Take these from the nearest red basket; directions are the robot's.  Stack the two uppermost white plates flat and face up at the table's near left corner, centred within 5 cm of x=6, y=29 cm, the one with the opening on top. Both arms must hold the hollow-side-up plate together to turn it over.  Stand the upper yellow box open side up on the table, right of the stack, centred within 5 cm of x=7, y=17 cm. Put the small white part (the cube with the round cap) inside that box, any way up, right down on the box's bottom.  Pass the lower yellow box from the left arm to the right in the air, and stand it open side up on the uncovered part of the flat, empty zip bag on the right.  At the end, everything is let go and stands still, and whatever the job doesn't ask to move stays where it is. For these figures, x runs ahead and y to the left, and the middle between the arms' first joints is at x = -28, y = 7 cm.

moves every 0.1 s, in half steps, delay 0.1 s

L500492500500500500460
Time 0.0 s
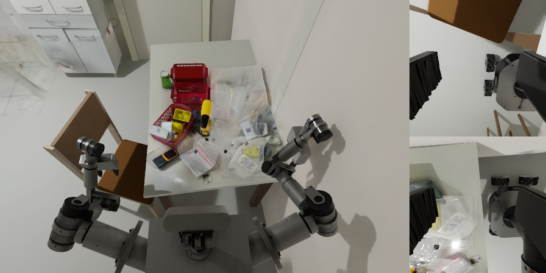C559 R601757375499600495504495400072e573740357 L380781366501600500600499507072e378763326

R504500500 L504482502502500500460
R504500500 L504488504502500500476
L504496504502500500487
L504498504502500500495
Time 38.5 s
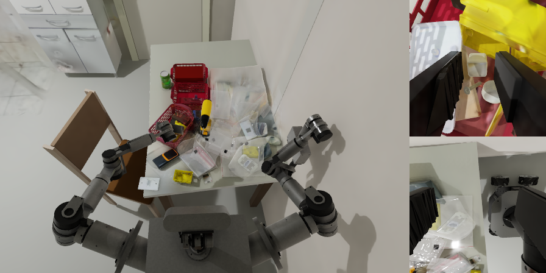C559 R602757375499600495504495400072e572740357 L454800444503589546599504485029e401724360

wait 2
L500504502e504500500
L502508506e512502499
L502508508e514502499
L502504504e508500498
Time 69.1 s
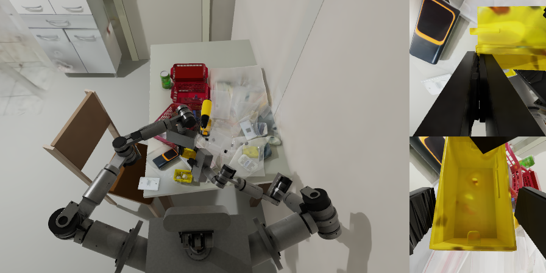C559 R483778394457553573524428566072e581766332 L470773392492599486594503466001e419702362

hold
R500500500500500500460
R500500500500500500460
R500500500500500500460
R500500500500500500460
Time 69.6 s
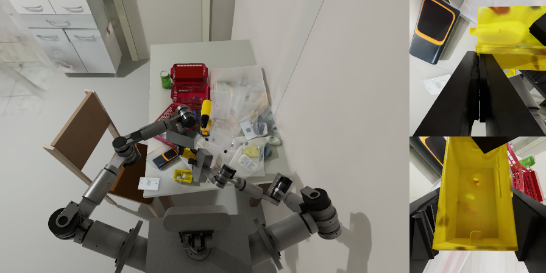C559 R483778394457553573524429566043e581766332 L470773392492599486594503467001e419702362

R500500500500500500460
R500500500500500500460
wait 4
L500498500500500500518
L500500500500500500518
hold
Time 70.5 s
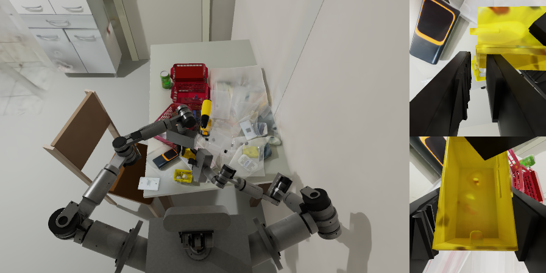C559 R483778394457553573524429566043e581766332 L470773392492599486594503466019e419702362

hold
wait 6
L502478502e504484500
L508436506e514458499
L510428508e518452497
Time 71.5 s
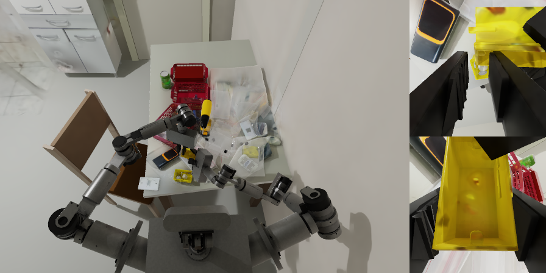C559 R483778394457553573524429566043e581766332 L471767393492599486594503467019e420700362

L508464504e508476498
L502492502
hold
hold
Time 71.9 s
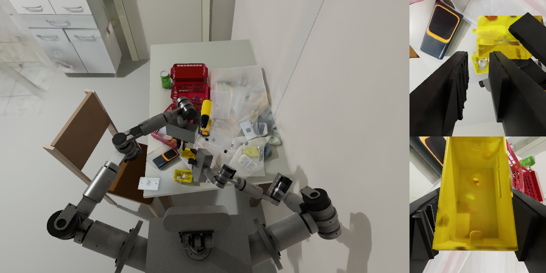C559 R483778394457553573524429566043e581766331 L471762394492599487594503467019e421695362

hold
R504502500500502502490e502500498
R514508499494510506490e504504494
R528512497485518511490e503506488
R542518498481528517490e507510482
R552524496479536521490e509512476
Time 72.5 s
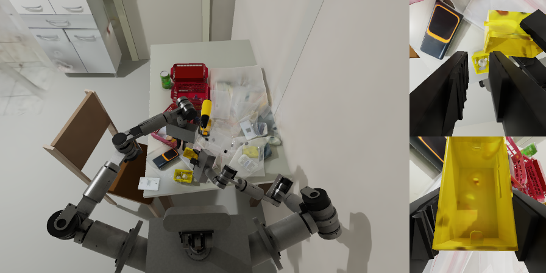C559 R488780394461555574536435568043e582767330 L471762394492599487594503467019e421695362

R560528491477540525490e511514472
R571530489475548529490e513514471
R577530487475552529490e511512468
R577530483475552529490e511512466
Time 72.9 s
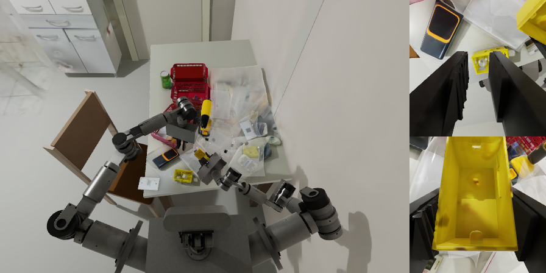C559 R504787391476563574573462556043e585770323 L471762394492599487594503467019e421695362

R577530479477554529490e511512466
R577528477481554525490e511510468
R571526477485548523490e511510470
R561522479487544521490e511508472
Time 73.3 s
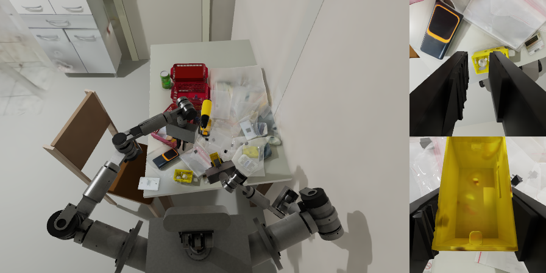C559 R521793386491571570596487525043e587772317 L471762394492599487594503467019e421695362

R551518480489538518490e507506478
R537512486493528512490e505504484
R522506491496516506490e502502490
R508502496e502500496
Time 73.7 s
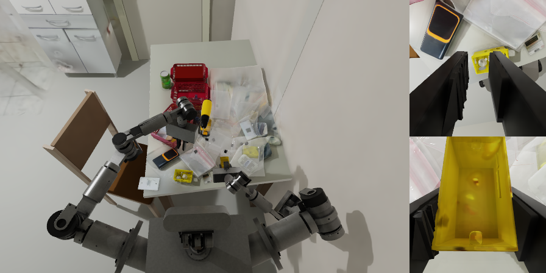C559 R529796383500575566600496504043e588773313 L471762394492599487594503467019e421695362

hold
hold
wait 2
R502520500e508502494
R506560500496500500490e523504485
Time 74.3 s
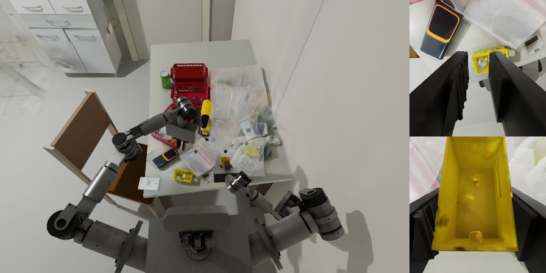C559 R529797384499574567600498503043e589773312 L471762394492599487594503467019e421695362

R510568498494500498490e523504483
R508534498e510502492
R502506500
hold
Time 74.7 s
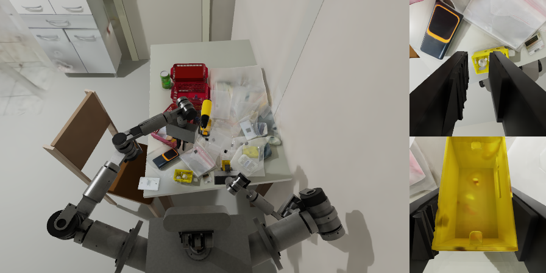C559 R531806383501576564600496503043e592774310 L471762394492599487594503467019e421695362

hold
hold
R500500500500500500517
R500500500500500500517
R500500500500500500510
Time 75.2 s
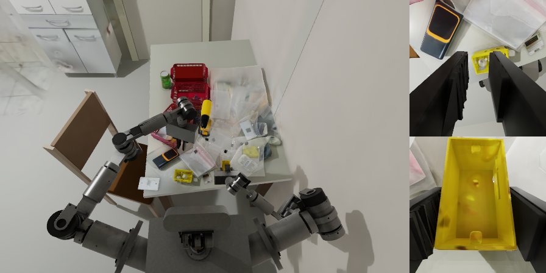C559 R531806383501576564600496503061e591774310 L471762394492599487594503467019e421695362

hold
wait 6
R496476494e492500502
R495424478e468498503
R496394466e452496500
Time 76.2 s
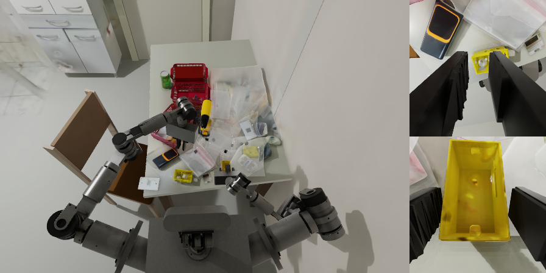C559 R531799381502577564600495503060e589774311 L471762394492599487594503467019e421695362

R497418470e462496500
R497466488e484498501
R498494500
hold
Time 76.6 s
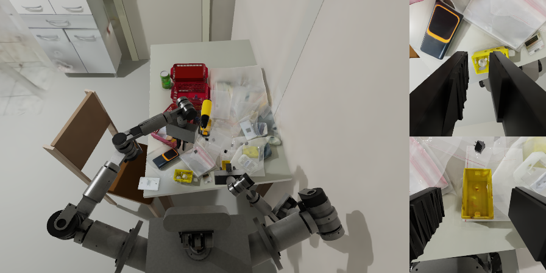C559 R531788377500577564600497503060e583773311 L471762394492599487594503467019e421695362

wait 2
L499510516502500496500e490508504
L495532560511502484500e472528509
L481554607519506475500e445552514
L458566636527506471500e431564511
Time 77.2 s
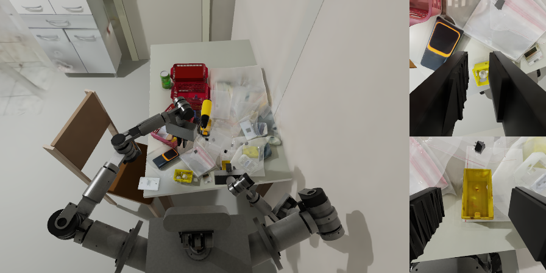C559 R531788377500577564600497503060e583773311 L470769407502600495593496463019e416701363

L436568639529504477500e426568507
L425558617527504487500e442556499
L447536572518502493500e458538498
L477514525506500498500e484514499
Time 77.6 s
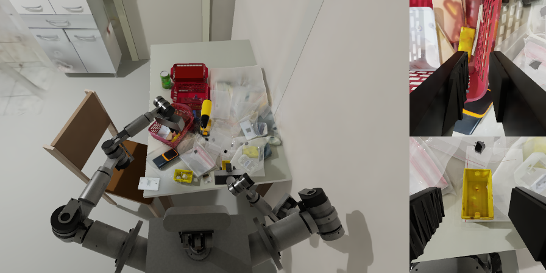C559 R531788377500577564600497503060e583773311 L457780432515598515591493459019e405711364

L496502504
hold
hold
hold
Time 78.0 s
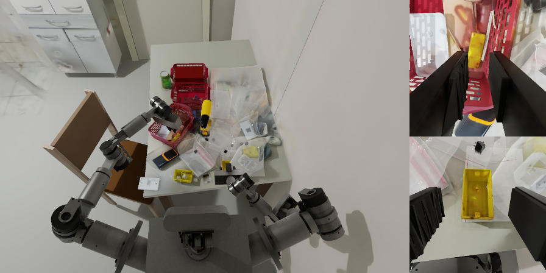C559 R531788377500577564600497503060e583773311 L456780433515598515591493459019e402715363

L483522519506500498500e488516497
L443568562518504497500e470548489
L406602580524506501500e461568480
L411586556518502503500e469554483
L459540518506500502500e484524491
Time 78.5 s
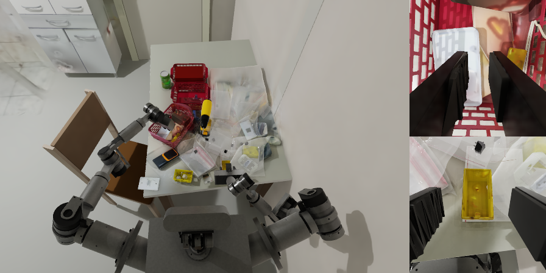C559 R531788377500577564600497503060e583773311 L442797446516594529589499455019e398722362

L492508502
hold
hold
hold
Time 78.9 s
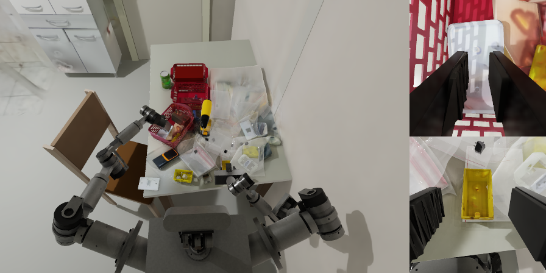C559 R531788377500577564600497503060e583773311 L440797447515594530590499456019e396725360

L504514502504502498500e496512494
L512536505510504494500e489536483
L510540502510504494500e489540481
L504520498e494520490
L500506498
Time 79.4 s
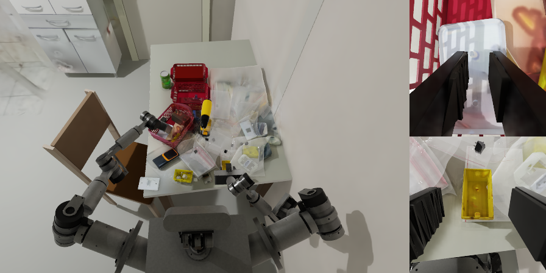C559 R531788377500577564600497503060e583773311 L442803448519592535589500454019e394730358

hold
hold
hold
L518500493e510506496
L549500482e530516491
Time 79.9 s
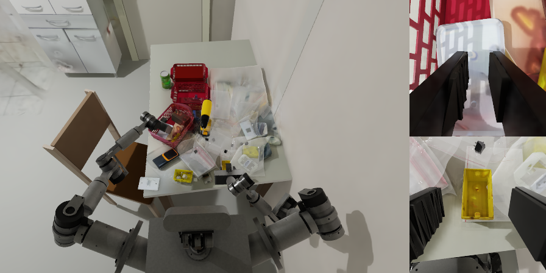C559 R531788377500577564600497503060e583773311 L443803448518592536588501453019e396731358

L555500478e534518490
L529500487e518510495
L506502496
L500502500
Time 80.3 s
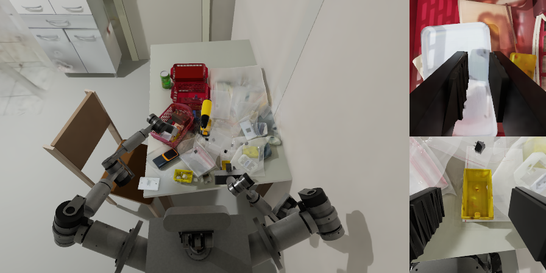C559 R531788377500577564600497503060e583773311 L451803445519591536588500453019e400733356

hold
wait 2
L498488504500500500540
L494478508500500500540
L492476510500500500528
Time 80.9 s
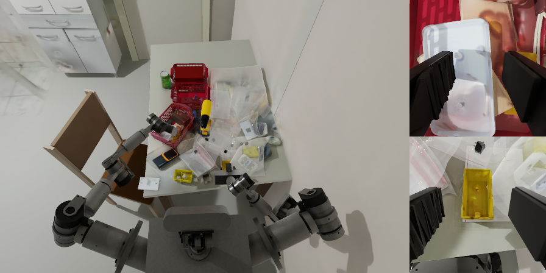C559 R531788377500577564600497503060e583773311 L450802445519592535588500453059e399732357

L496482508500500500513
L496490504498498498500
L490494500496496498500
L490494500496496498500
